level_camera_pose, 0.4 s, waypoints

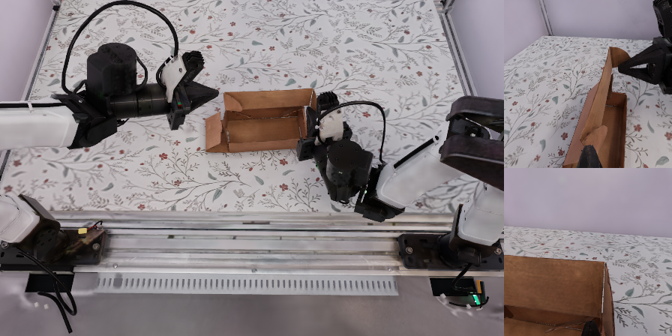R 130 620 436, -26 8 96, 97 1 26, 0. L -66 561 436, 90 28 34, 33 9 -94, 0. Camera 750, 2 90 45, 100 -2 0
R532655359474508596597501526000 L483640359590528534533509406000

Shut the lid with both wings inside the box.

R532654359474508596597501526000 L480650358586539533534504406000
